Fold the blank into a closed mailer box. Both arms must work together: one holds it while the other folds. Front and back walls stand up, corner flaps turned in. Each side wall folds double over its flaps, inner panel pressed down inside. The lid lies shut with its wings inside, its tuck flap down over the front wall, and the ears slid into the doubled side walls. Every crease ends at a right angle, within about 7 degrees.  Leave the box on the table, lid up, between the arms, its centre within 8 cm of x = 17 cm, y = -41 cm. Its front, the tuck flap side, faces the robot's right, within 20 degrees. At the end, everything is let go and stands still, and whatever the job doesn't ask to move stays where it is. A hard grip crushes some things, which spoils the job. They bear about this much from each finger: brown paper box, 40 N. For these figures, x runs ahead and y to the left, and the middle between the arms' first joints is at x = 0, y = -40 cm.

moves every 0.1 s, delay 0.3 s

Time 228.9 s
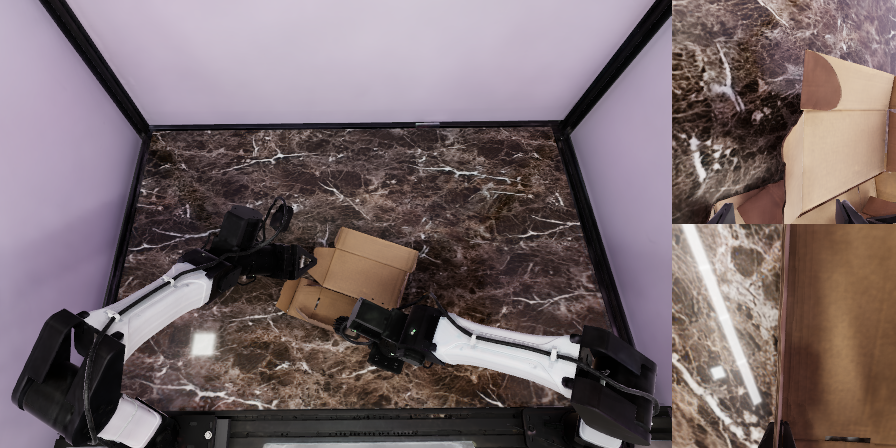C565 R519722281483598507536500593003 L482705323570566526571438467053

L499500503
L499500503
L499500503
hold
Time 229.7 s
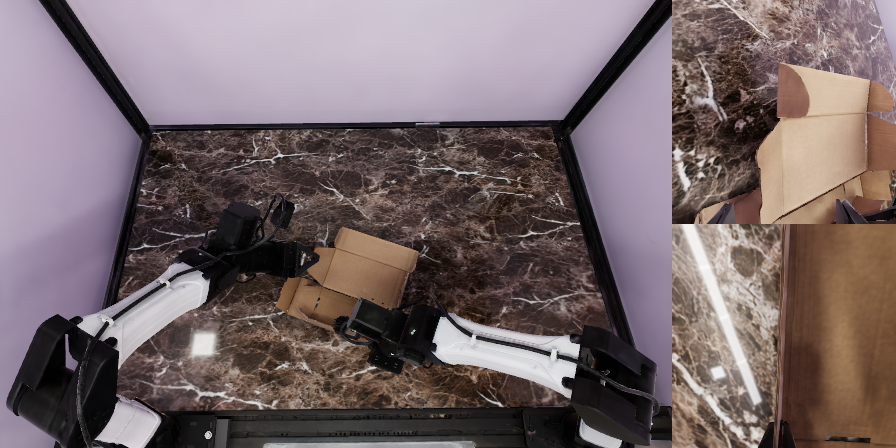C565 R519722281483598507536500593003 L483701323573563527568436464053

L498504499
L499504499
L499503500
L499503500
L499503501
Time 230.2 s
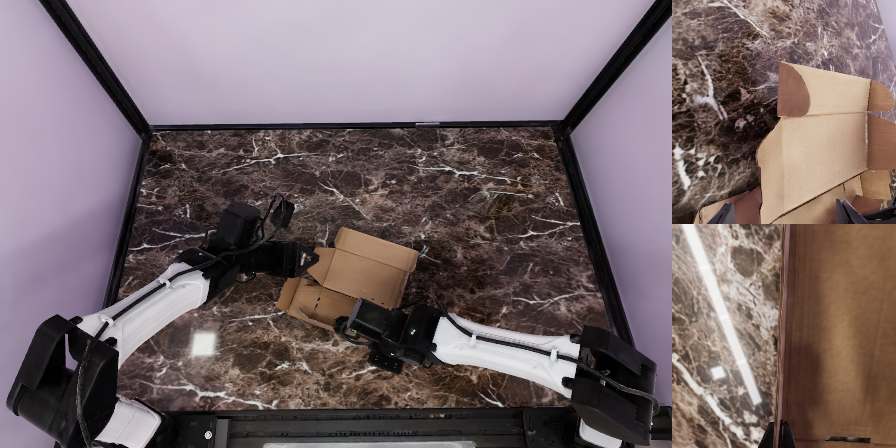C565 R519722281483598507536500593003 L483702323572564526569436465053

L501504501493506504500
L502506501487512507500
L504507501481518510500
L502511494477522511500
L505522481479518509500
L509531472483513506500
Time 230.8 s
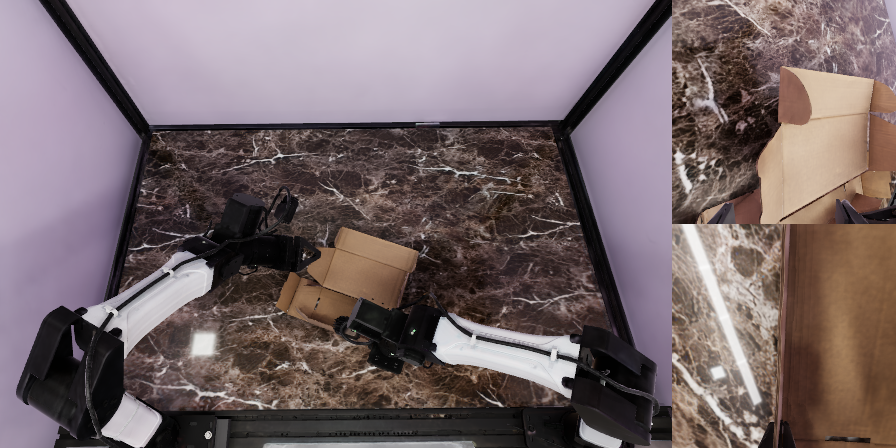C565 R519721281483598507536500593003 L485701328571568519570438464053

L513536468488508503500
L520534474492505501500
L519528479495504502478
L513521486497502503478
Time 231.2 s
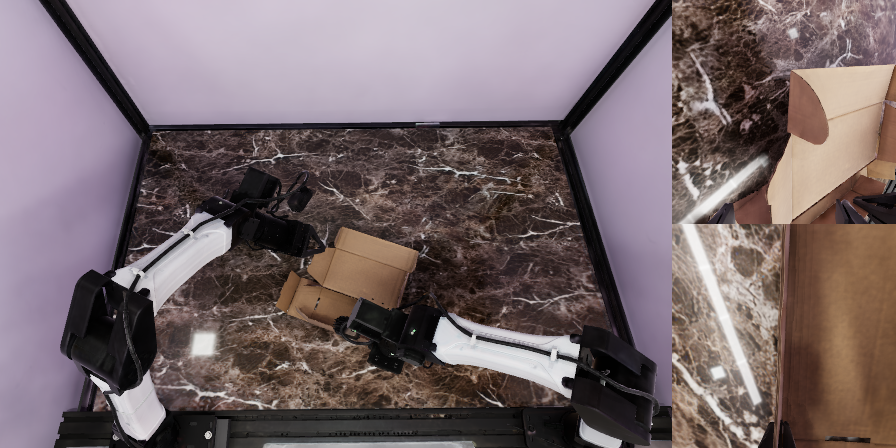C565 R519721281483598507536500593003 L486705328566575501571439465053

L506513492498500502460
L502509495499499502473
L501509495498499501484
L501509494
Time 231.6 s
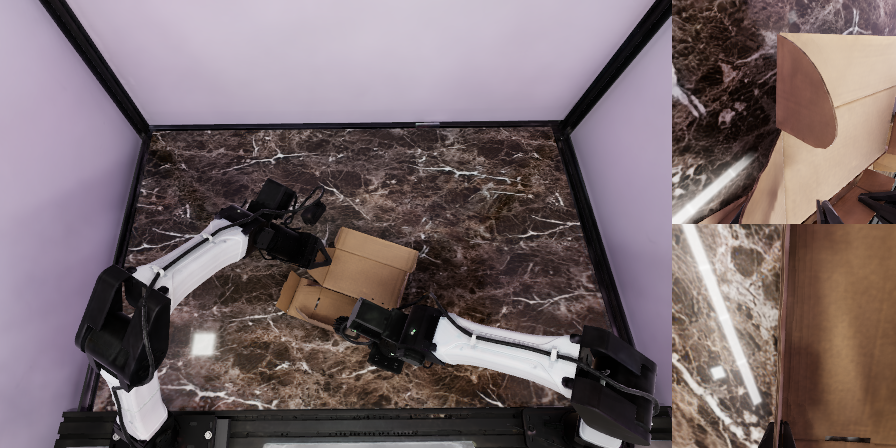C565 R519721281483598507536500593003 L491710323564576497570439463021

L500509494
L500509494
L500509494
L500508494
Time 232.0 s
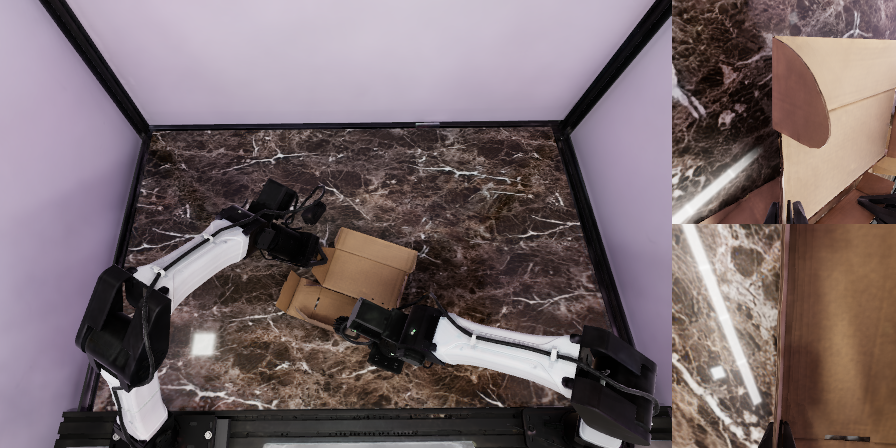C565 R519721281483598507536500593003 L491710324565576497571439465002

L500506495
L500504497
L500500500504501500500
L500498500508501498500
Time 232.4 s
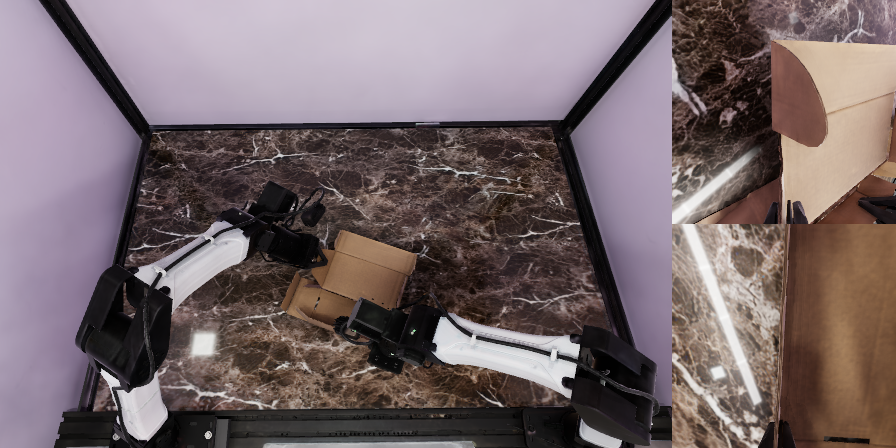C565 R519721281483598507536500593003 L491712322564576497571438466002

L500497501511501497500
L500495502512501497500
L502494505511501498500
L503493507511501498500
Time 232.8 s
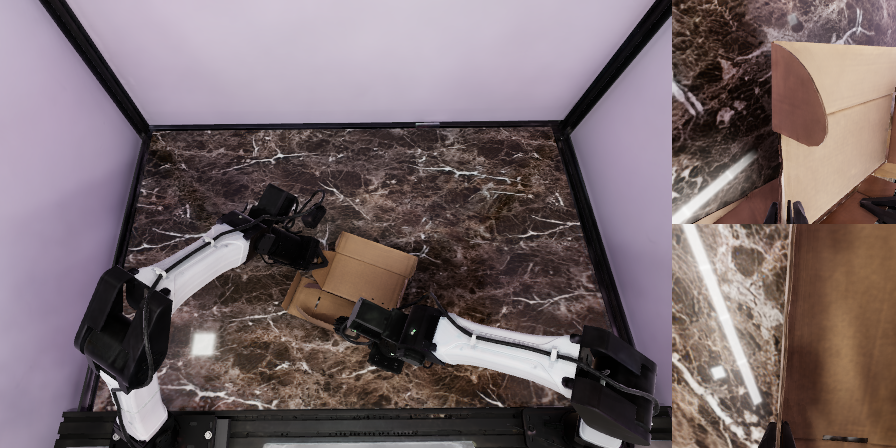C565 R519721281483598506536500593003 L491712322566575500570438463002

L502494508509501499500
L501494508508500499500
L501494507507500500500
L500494507506500500500
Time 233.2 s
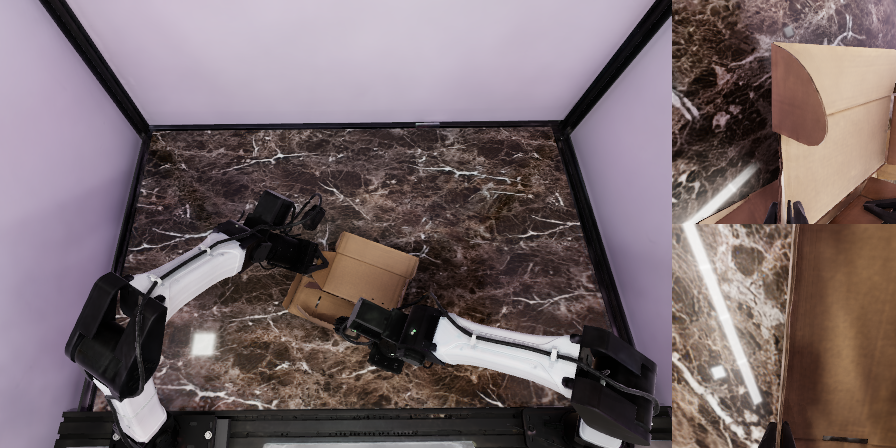C565 R519721281483598506536500593003 L492712322568573503568438460002

L500494507505500500500
L499494507505500501500
L499494506505500501500
L499494506505500500500
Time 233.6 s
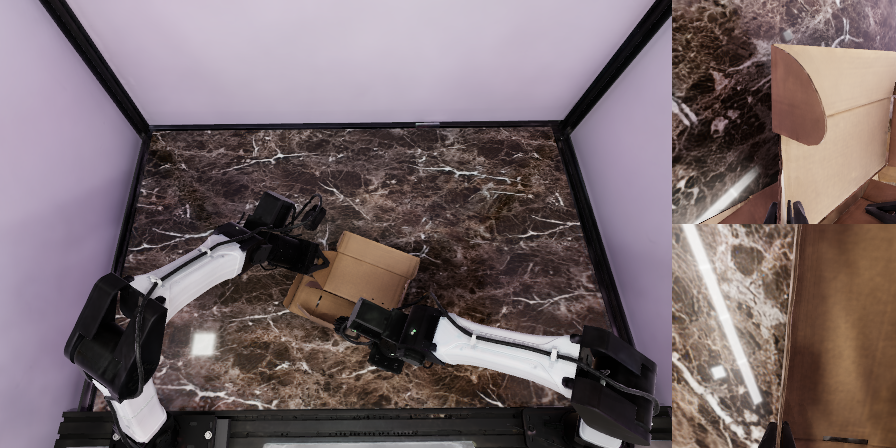C565 R519721281483598506536500593003 L492712322569573504567439459002

L499494506504500500500
L499495506503500500500
L499495505
L499495505
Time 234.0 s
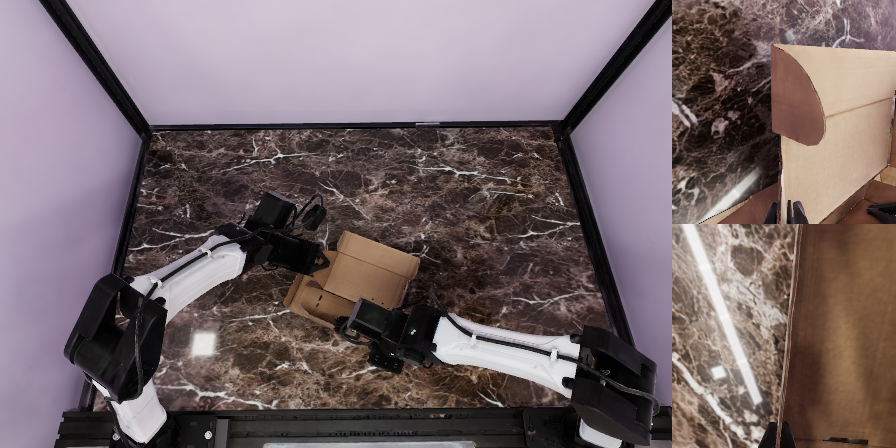C565 R519721281483598507536500593003 L492711322568573505568440458002

L499495505
L499496504
L499496504
L500496503
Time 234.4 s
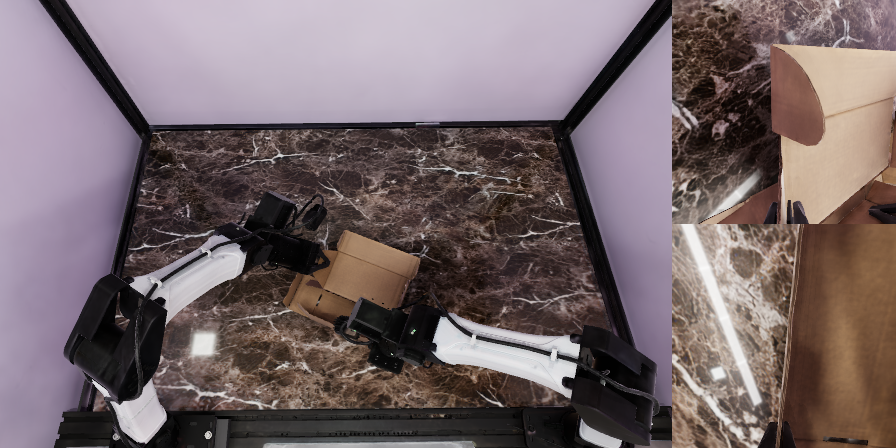C565 R518721281482598507536500593003 L492711323568573506568441457002

L500496502
L501496502
L501496502
L501496501
R502500499 L501497500
R502500498 L501497499
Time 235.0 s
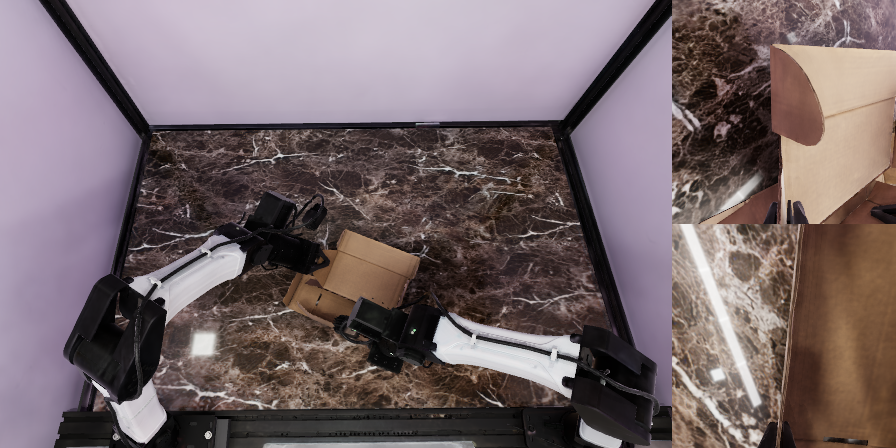C565 R518721282482598507536500593003 L492711323567574507568442456002

R502500498 L501497499
R502500498 L501497499
R502500498 L501498499
R502500498
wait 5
L500499499500500499518
L500499499500500499518
L500499499500500499513
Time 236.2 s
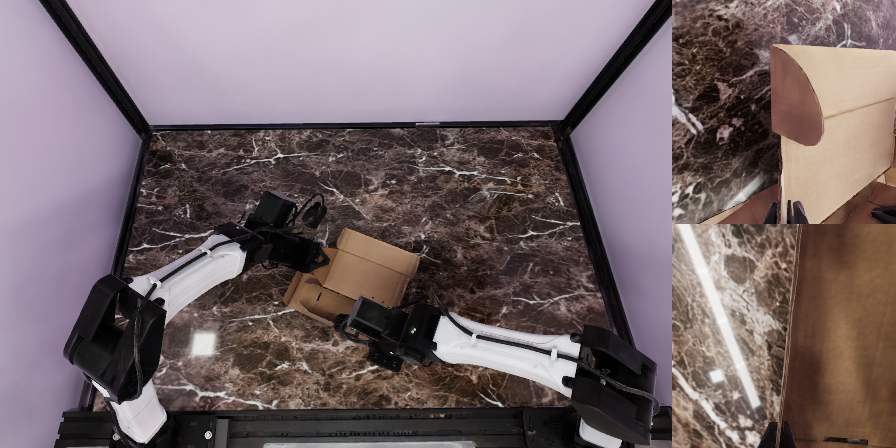C565 R518721282482598508536499593003 L492711324567574507568442455002

R492498503501500503500
R490498504501500504500 L501502498
R490498504501500504500 L501502498
R490498504501500504500 L501502498
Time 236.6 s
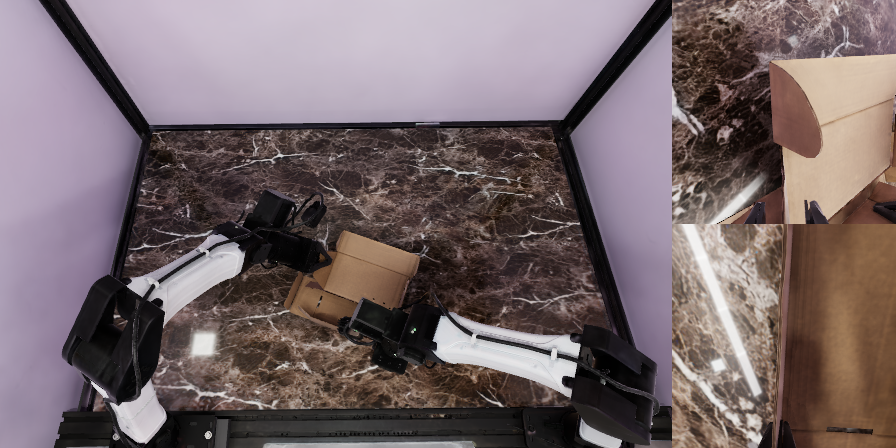C565 R521722281487599506536500593003 L492710324568573508568442455019

R491498504501500504500 L500502498
R493499503501500503500 L500503498
R496500503 L500503497
R498500502 L500503497
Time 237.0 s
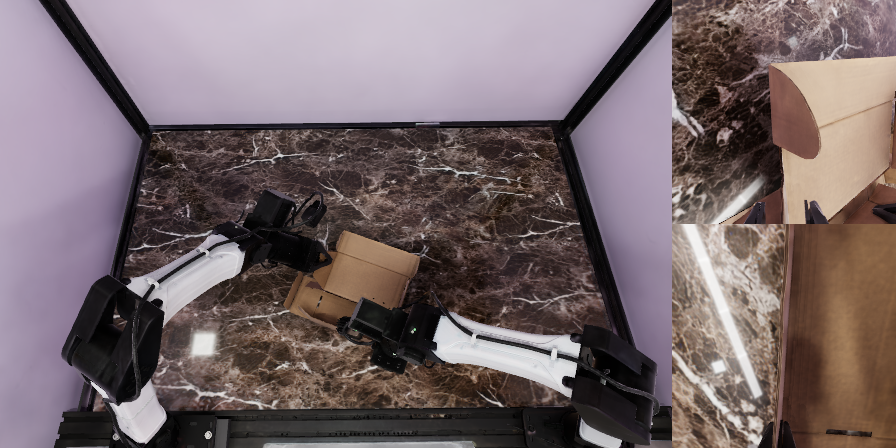C565 R520721281485599506536500593003 L492710324568573508568442455019

L500503497
L500503497
L500503497
R501502500 L500503497
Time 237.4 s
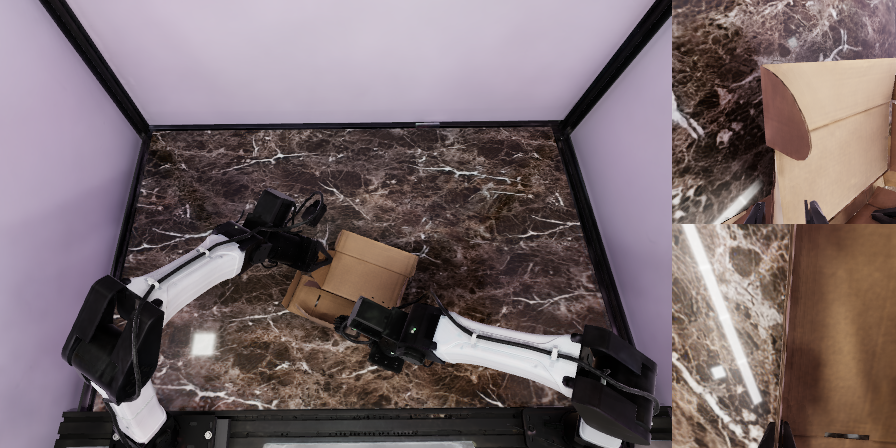C565 R519721281482598506536500593003 L492710324568573509568442455019

R501501500 L499503497
L500502498
R501501500
R501502500
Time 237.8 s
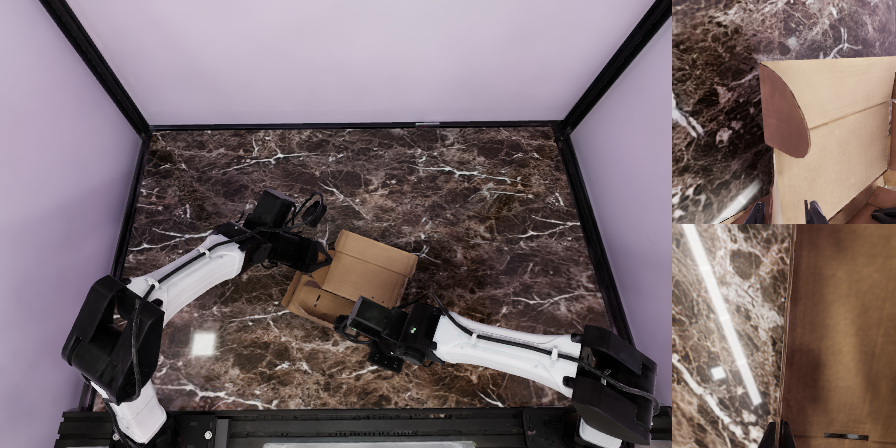C565 R518721281482598506536500593003 L492710324568573508568442455019

R501502500
R502502500 L497502499497497504500
R502502500 L493503497495495509500
R501502500 L494502497497494513500
L495501499501494516500
R501502499 L500497501505495517500
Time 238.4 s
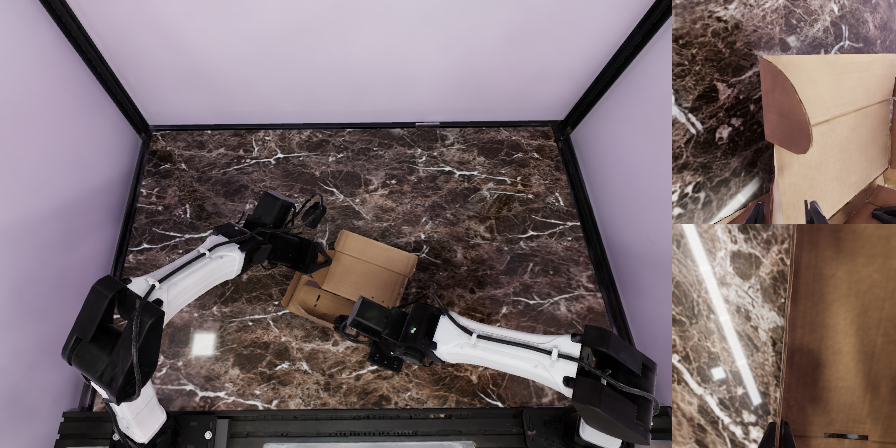C565 R518721282482598507536500593003 L492711323567574507569441457019

L501496501507496518500
L500494503507496518500
R502501500 L498494504508495519500
L497494505508495519500
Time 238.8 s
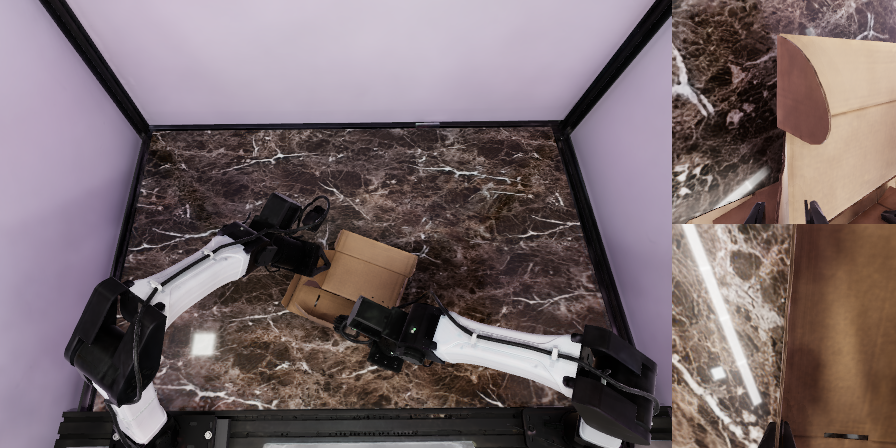C565 R518721282482598507536500593003 L492712322557582509577451459019

L496497503508495519500
L495498503508495519500
L495500503507495520500
L495501503507494520500
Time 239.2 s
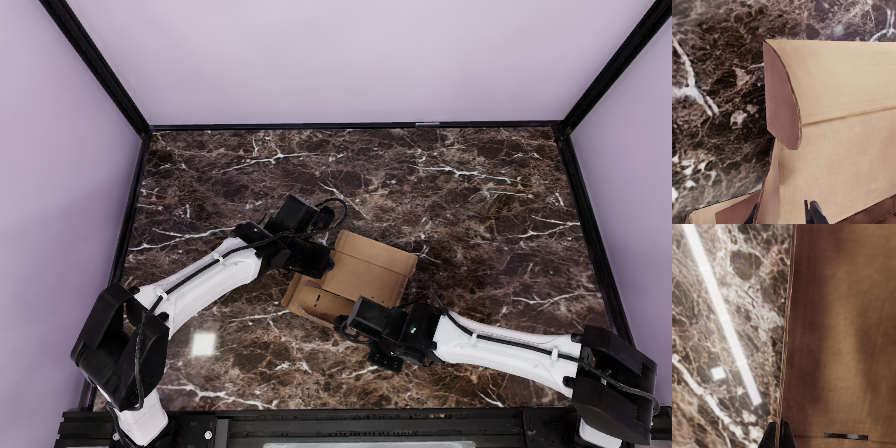C565 R518721282482598507536500593003 L493711322546588516583464458019

L496502504507494520500
L494507503507494521500
L493511502506494522500
L492511502505495521500
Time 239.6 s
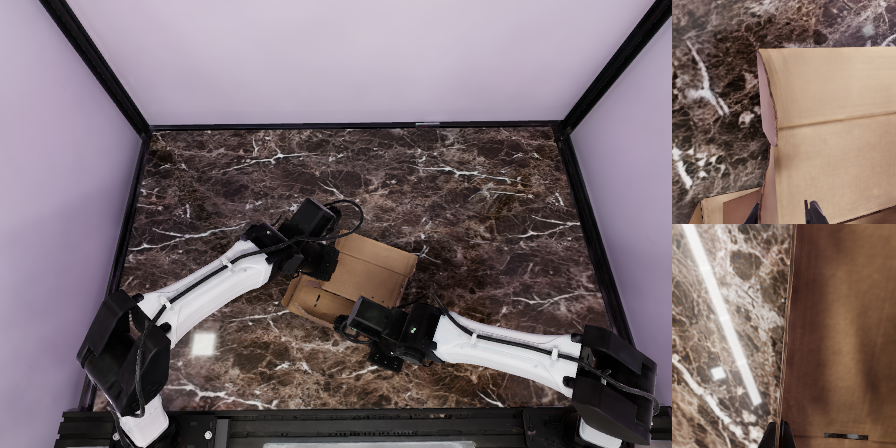C565 R518721282482598507536500593003 L495708322535591523588477458019

L492508502505495519500
L491507503505495517500
L491506503505496517500
L492506503504496514500
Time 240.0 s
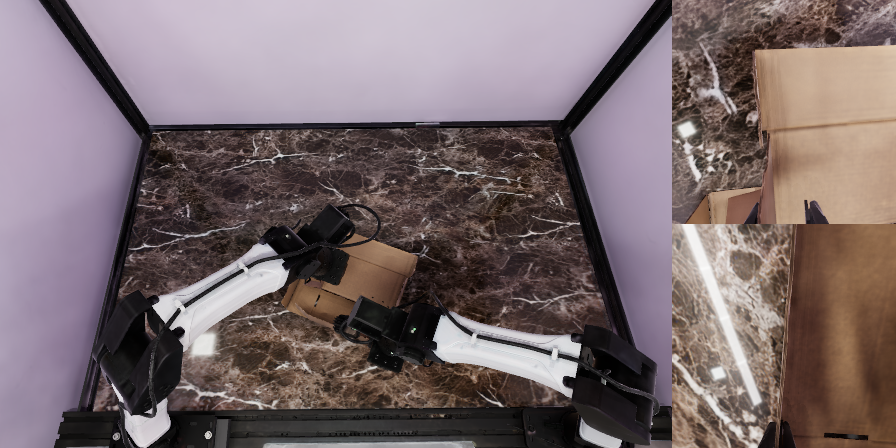C565 R518721282482598507536500593003 L495709321522594528591491459019

L493506503503497511500
L492506502502498509500
L493506502502498508500
L494506503502498508486
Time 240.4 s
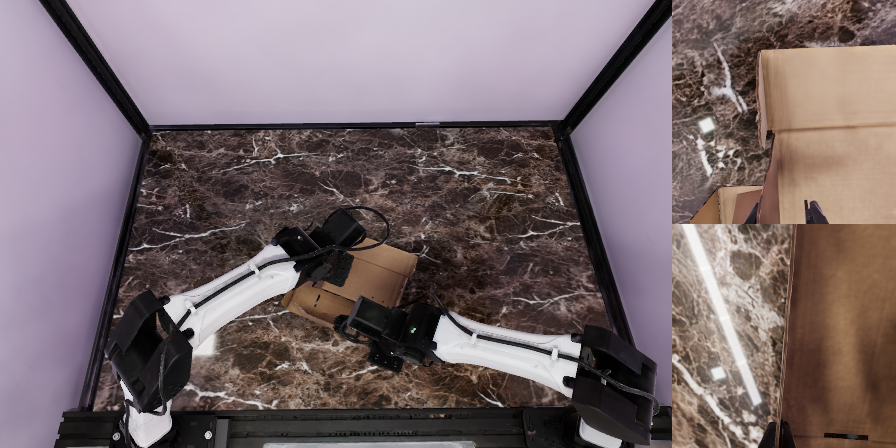C565 R518721282482598507536500593003 L495709321514594531592499461019

L495505502502499507486
L497503501501499505491
L497501501
L496501501
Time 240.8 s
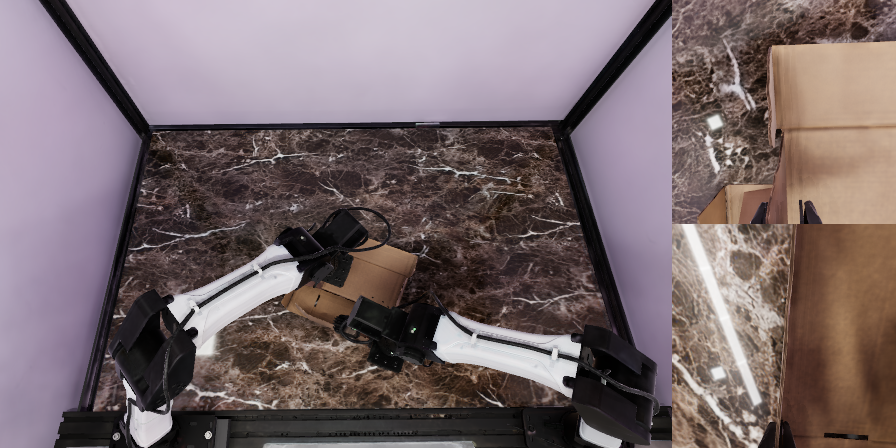C565 R518721282482598507536500593003 L494710322509594532592504462002

L497501500
L498501500
hold
hold
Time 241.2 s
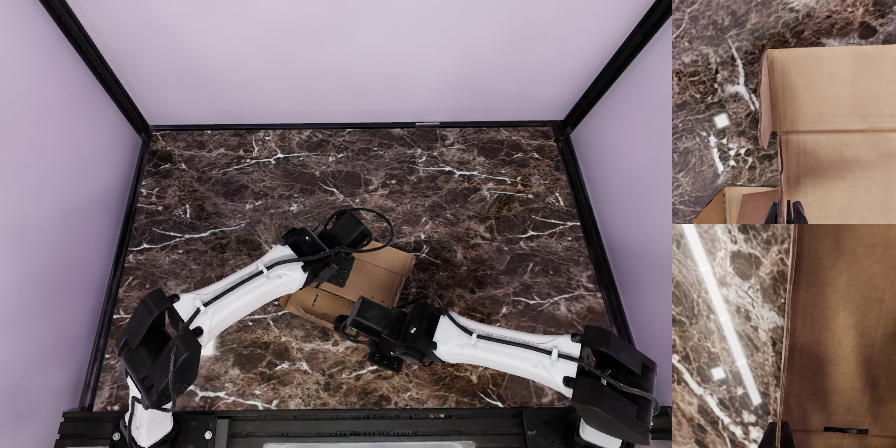C565 R518721282482598507536500593003 L494710322507594533593506463002

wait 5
L500498503
L501496505
L502495507
L502494508
L503493509
L504492510
R498500501 L504492510
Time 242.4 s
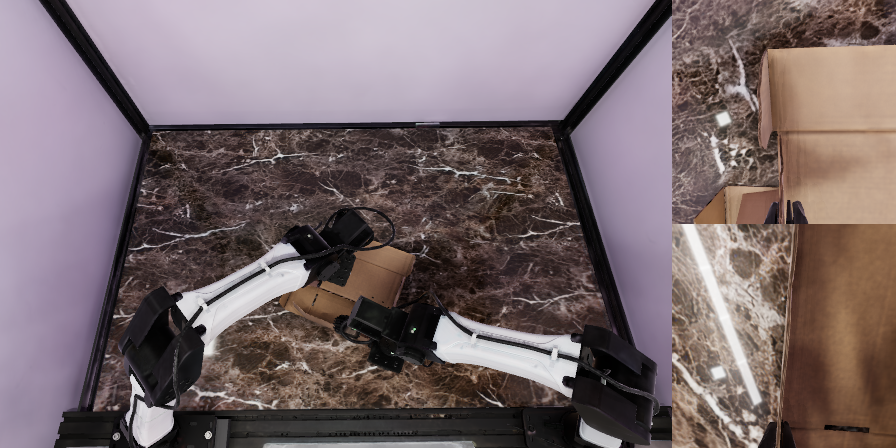C565 R519721281483598506536500593003 L494710323505595532593507463002

R498499501 L504492511501501497500
R498500501 L503493510502500497500
R498500501 L503493509502500496500
R498500500 L503494508502500496500
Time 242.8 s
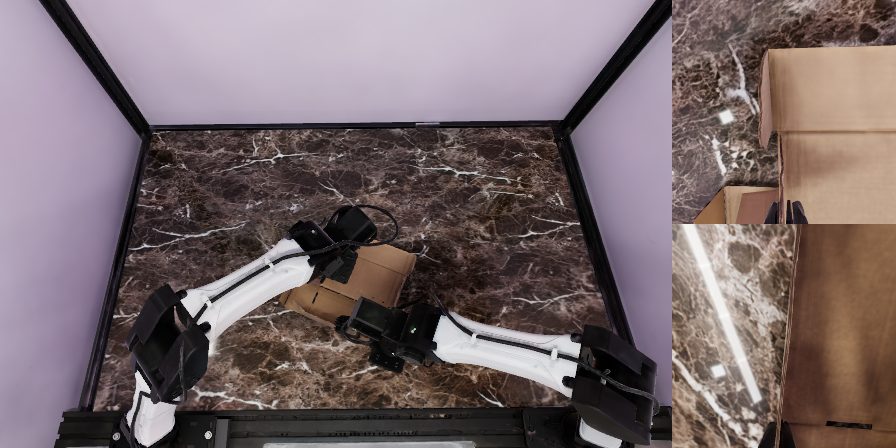C565 R519721281483598506536500593003 L495710323504595531592509462002

R498500500 L503494508502500497500
R498499500 L503494508502500497500
R498500500 L503494508502500497500
L502495508502500497500
L503495507501500497500
L503496505501500497500
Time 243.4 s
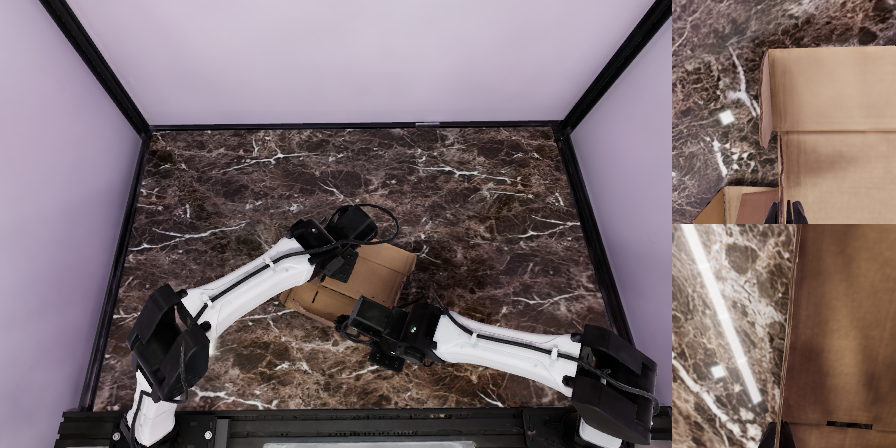C565 R519721282483598507536500593003 L495709324504595531592509462002

L504496504501500497500
L503498502
L503499500
L503499500
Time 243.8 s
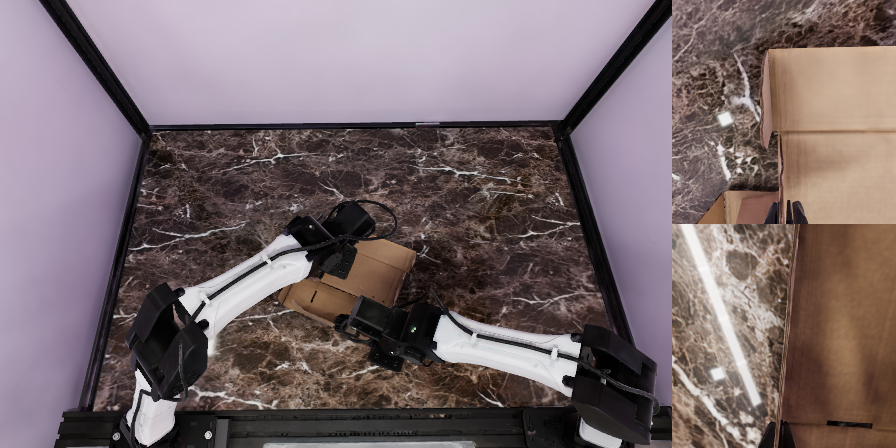C565 R519721282482598507536500593003 L494708326505595532592507462002

L502499500
L502500499
hold
hold
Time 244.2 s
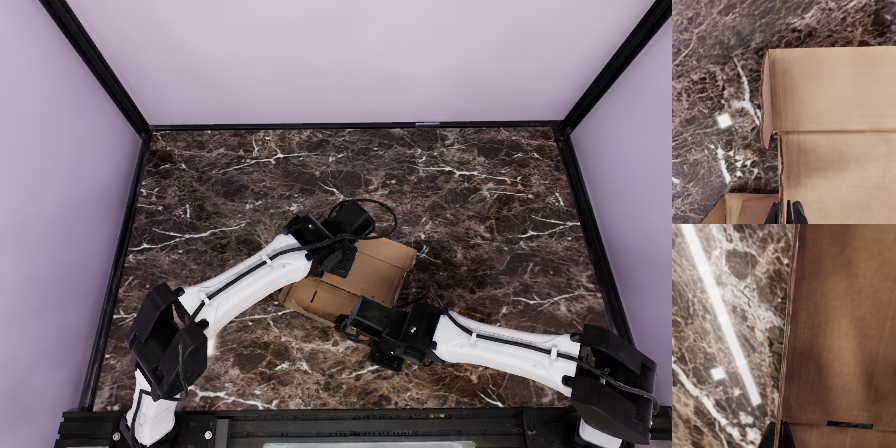C565 R519721282482598507536500593003 L495708326506594532592507462002

hold
hold
hold
hold
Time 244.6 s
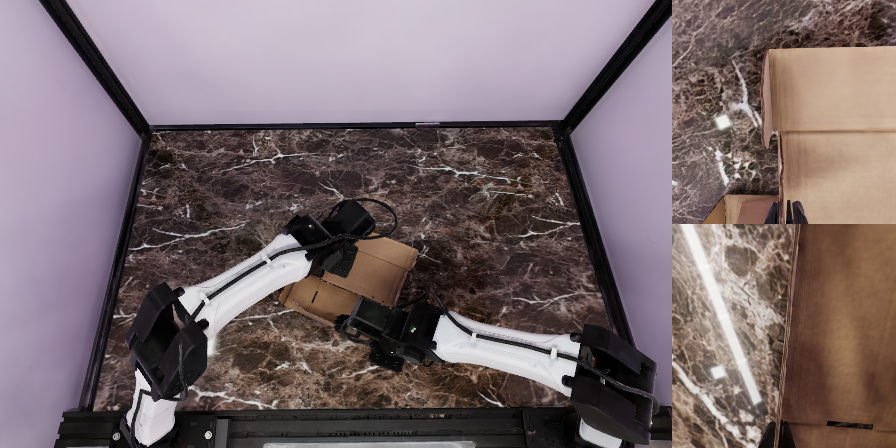C565 R519721282483598506536500593003 L495708326507594532592506462002

L500500501
L501500503
L502499505
L503499507
L503499508
L502501508
R498499500 L501503504
R498499500 L500503502
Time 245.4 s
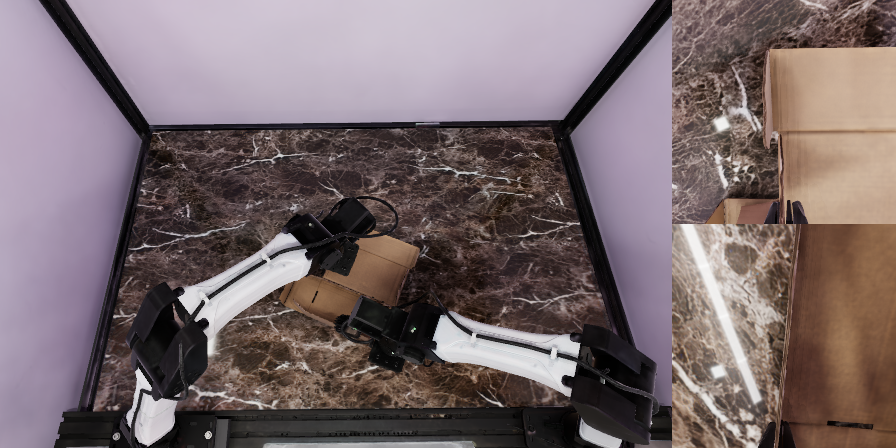C565 R519721282483598506536500593003 L496707328508594534592506462002

R498499500 L499504500
R498499500 L499504499
R498499501 L499504499
L499504499
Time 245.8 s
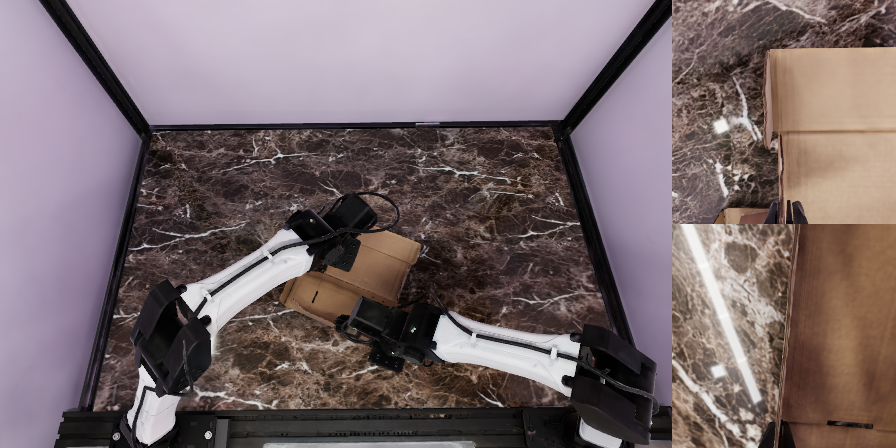C565 R519721282483598506536500593003 L497707329508594534592505462002

R498499500 L499503499
R498499500 L498503499
R498499501 L498502498
R498499501 L498501498
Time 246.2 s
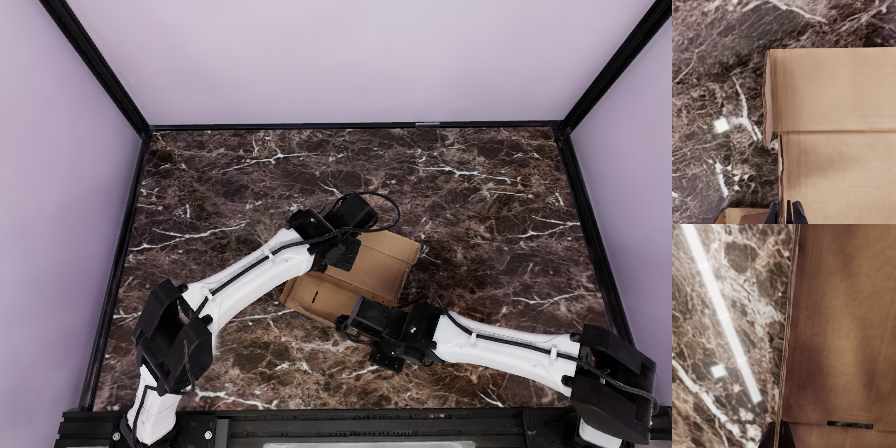C565 R519722282484598506536500593003 L497707329508594533592506462002

R498499501 L499501498
L499501498
L499501498
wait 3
R500499501501500500524
R500499501501500500524
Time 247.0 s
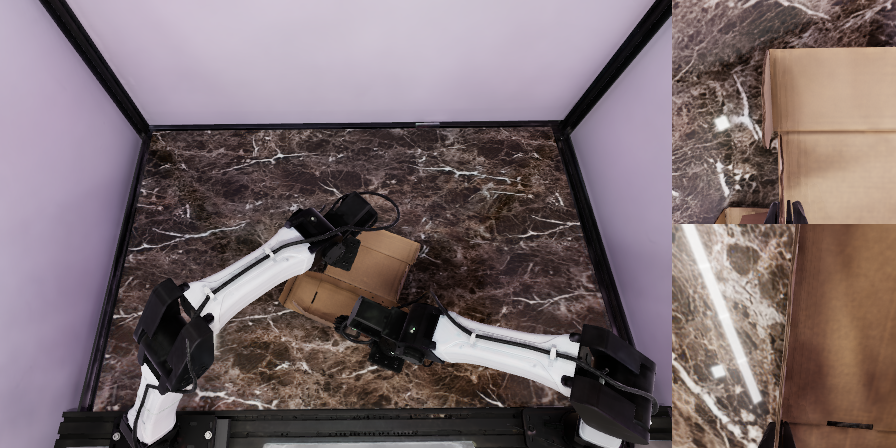C565 R519721281483598506536500593003 L496708329507594533592506462002

R500499501501500500516
hold
hold
hold
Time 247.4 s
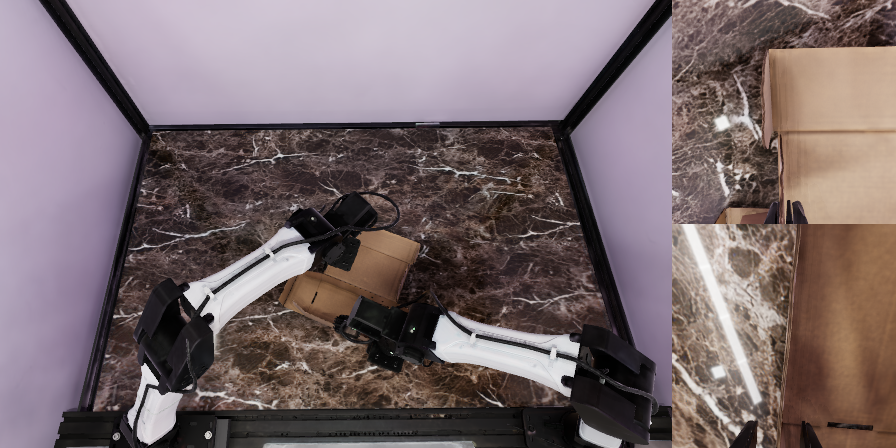C565 R519721281483598506536500593026 L496708329507594533592506462002

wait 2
R503489500 L500502499
R505478499 L500503499
R507467498 L500503499
R509457497 L499503500
R513456502503503508524 L499503500
R516460508506506515524 L499502500
R526477512506506516540 L500502500
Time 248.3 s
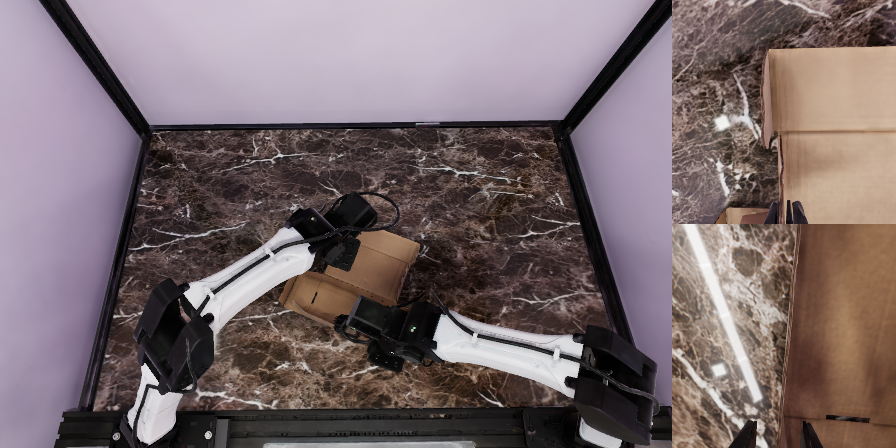C565 R519717281483598506536500593026 L496708329507594532592506462002

R530492516506505515540
R529502522505504514535
R526505521505501514515
R514500514504499512500
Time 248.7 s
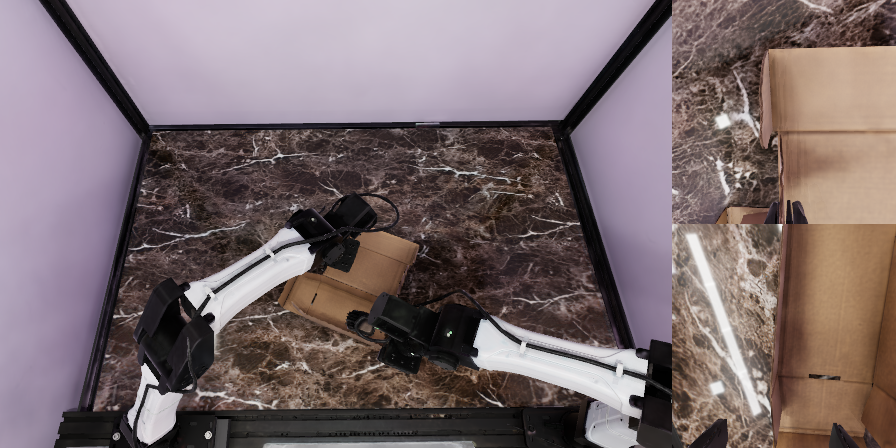C565 R525708283471595513539500592077 L496708329506595532592506462002

R503495508504497510500
R494492504503497507500
R495495500502497505500
R499498498501498503500
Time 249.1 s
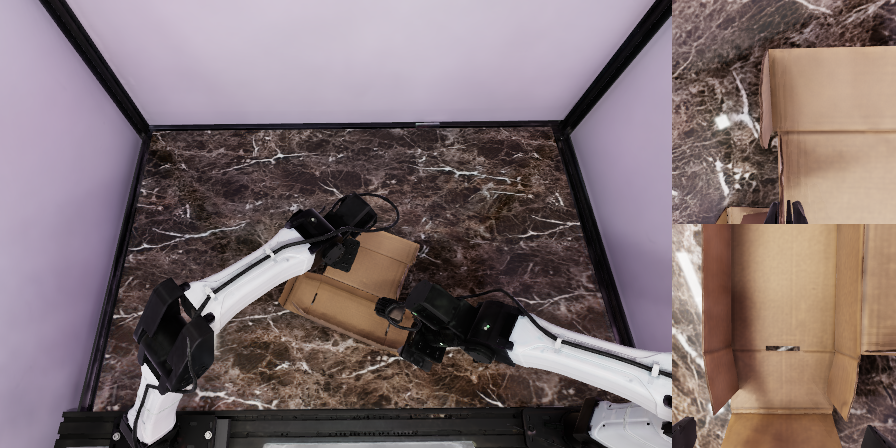C565 R534710288465592517543500590091 L496708329507594532592506462002

R500498498500498503500
R501498498
R501498499
hold
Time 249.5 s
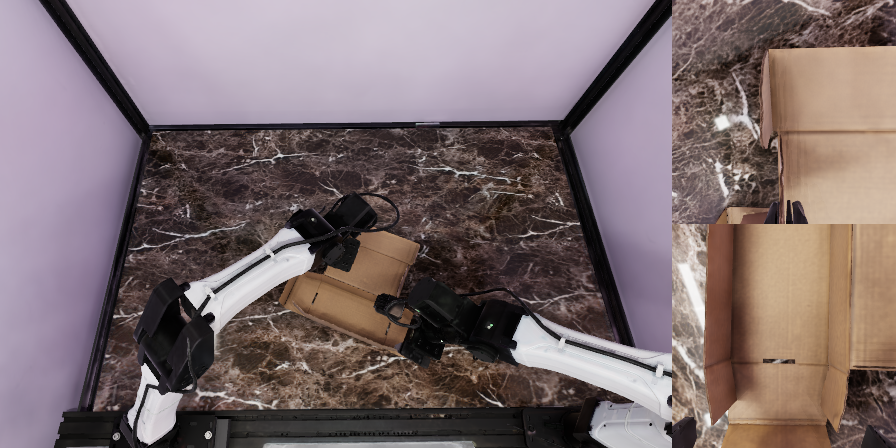C565 R532710289462591518542500591091 L496708329507594532592506462002

hold
R501502500
hold
hold
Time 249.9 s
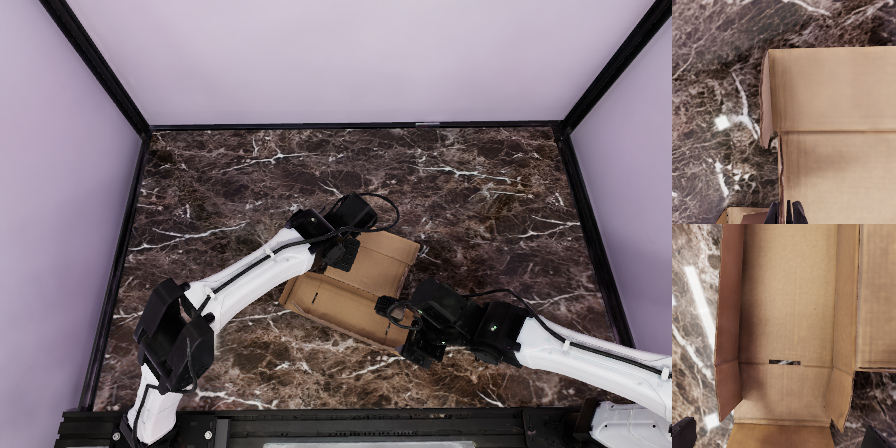C565 R532709288459590517540501592091 L496708329507594532592506462002

hold
R507508498
R514515494
R514524494
R509527498
R499517503
R495509505
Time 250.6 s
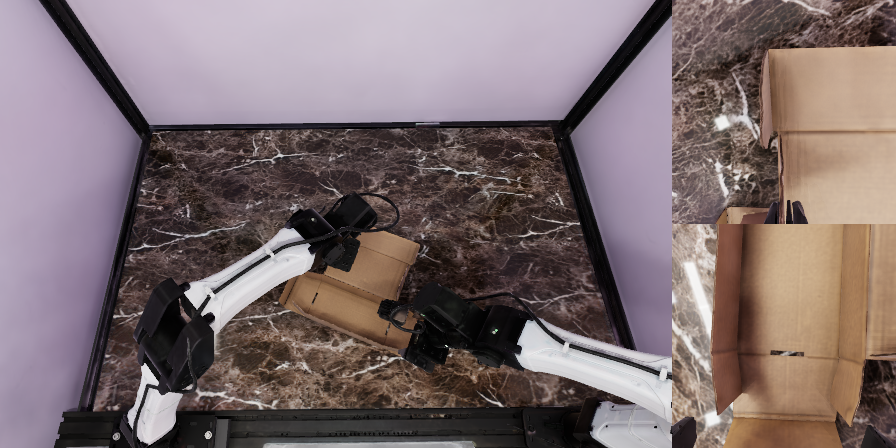C565 R536714285462591516540501592091 L496708329507594532592506462002

R495505504
R497505503
R499507501
R500506500
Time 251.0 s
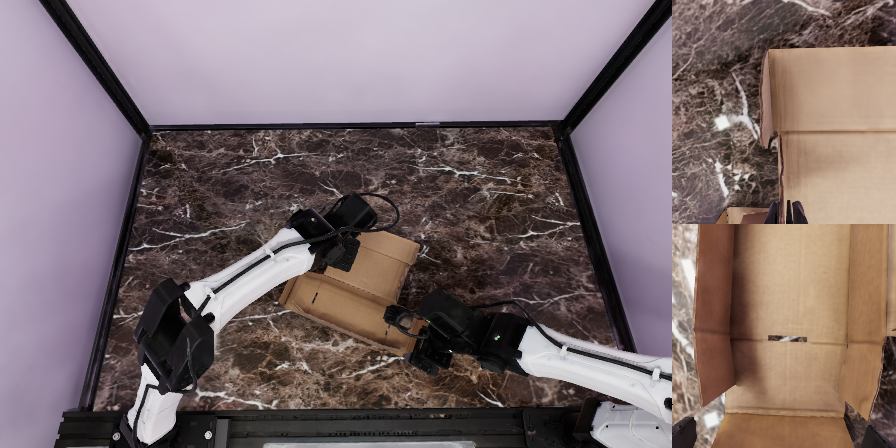C565 R536716286459590517540501592091 L496708329507594532592506462002

R501504500
hold
hold
hold
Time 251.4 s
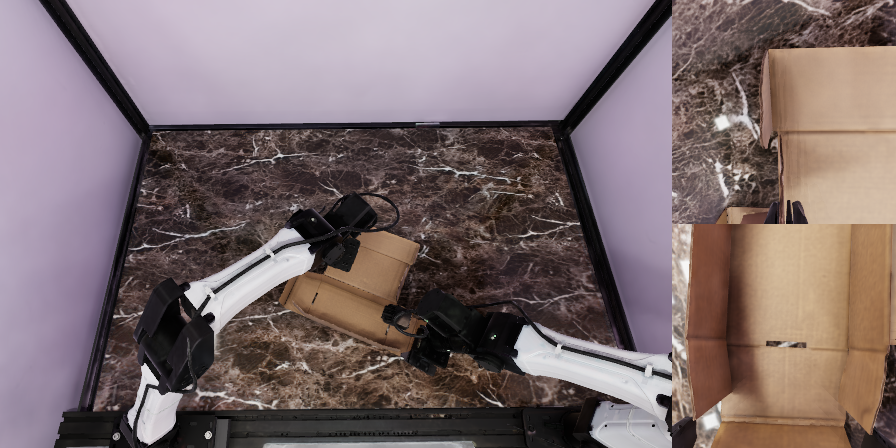C565 R536718286460590517540501592091 L496708329507594532592506462002

hold
R496499502
R491499503
R487499505
R482496507
R483493508502500501491
R486493507501500501491
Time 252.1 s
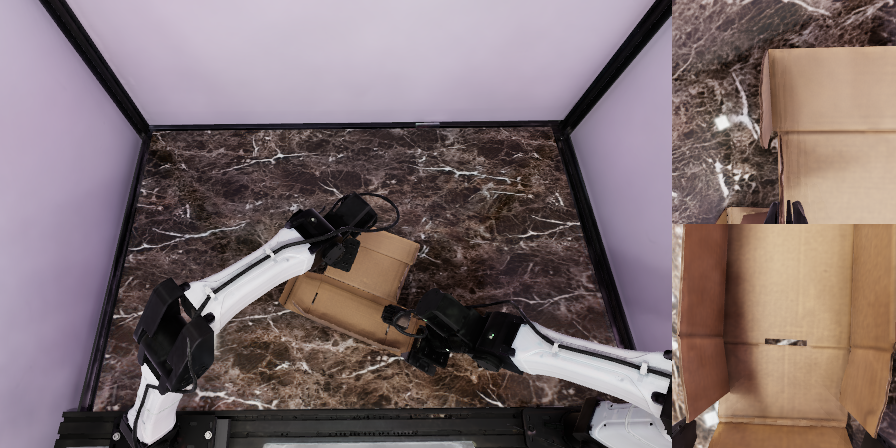C565 R535720286461591516540501592091 L496708329507594532592506462002

R489494504501500501481
R490495503501500500487
R491496503501500500475
R490496503501500500483
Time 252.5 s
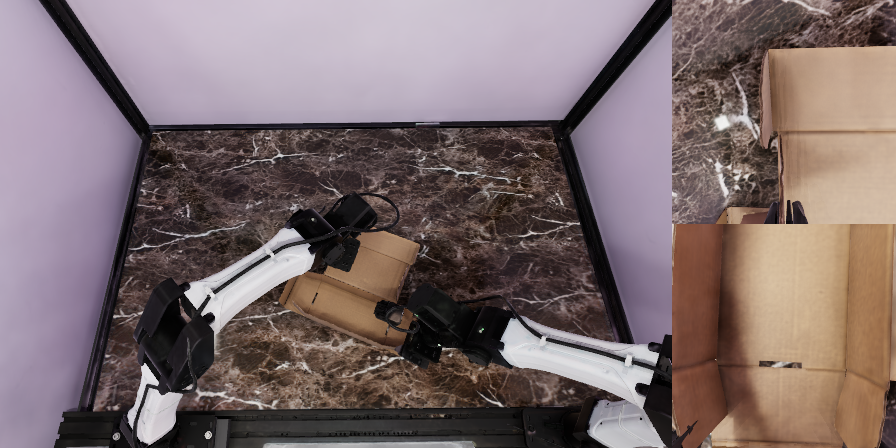C565 R532719289460590516540501592079 L496708329507594532592506462002

R490496503501500500474
R490496504501500500484
R489496503501500501486
R489496503
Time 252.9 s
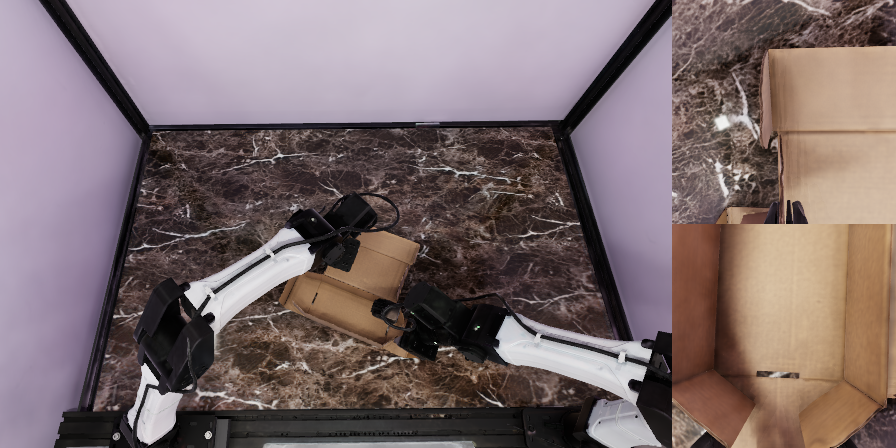C565 R531720289461590516540501592050 L496708329507594532592506462002

R490496502
R490495503
R490494503
R489493502
